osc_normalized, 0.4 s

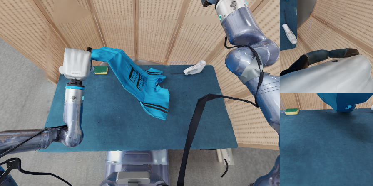R 708 -240 614, 63 -12 -77, 76 27 59, 0, tips 16 100 107, 1 106 146, -5 80 82, -21 79 76, -36 78 70. L 533 200 471, 74 -2 -67, 67 -10 74, 8, tips -12 98 115, 6 108 146, 12 75 84, 26 81 77, 40 82 66. Camera 227 -18 859, 37 0 -93, 2 -100 1

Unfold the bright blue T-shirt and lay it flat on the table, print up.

[0.000, 0.000, 0.000, 0.000, 0.000, 0.000, 1.00, 0.000, 0.000, 0.000, 0.000, 0.000, 0.000, 0.000, 0.000, 0.000, 0.000, 0.000, 0.000, 0.000, 0.000, 0.000, -0.215, 0.005, -0.128, -0.007, -0.097, -0.009, 1.00, 0.000, 0.000, 0.000, 0.000, 0.000, 0.000, 0.000, 0.000, 0.000, 0.000, 0.000, 0.000, 0.000, 0.000, 0.000]
